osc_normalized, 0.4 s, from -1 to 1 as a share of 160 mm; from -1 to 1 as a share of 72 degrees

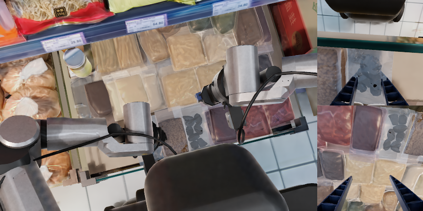R 306 -187 134, 9 2 -100, -14 99 0, 76. L 219 40 20, -8 -4 -100, -8 100 -3, 41. Camera 142 19 1099, 17 -4 -98, -24 -97 0

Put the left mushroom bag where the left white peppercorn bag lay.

[0.000, 0.000, 0.000, 0.000, 0.000, 0.000, -0.79, 0.000, -0.006, 0.004, 0.001, -0.001, -0.006, -0.14]
